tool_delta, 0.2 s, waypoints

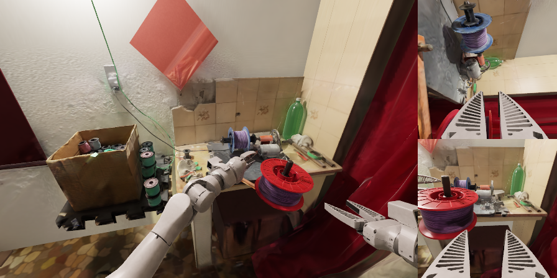R 448 471 415, -15 35 93, 99 1 15, 76. L 191 407 627, 68 6 73, 11 -99 -1, 31. Base. Camera 613, 0 45 89, 100 0 0

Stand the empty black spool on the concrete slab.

R502500499500499500501 L515498486500499501501
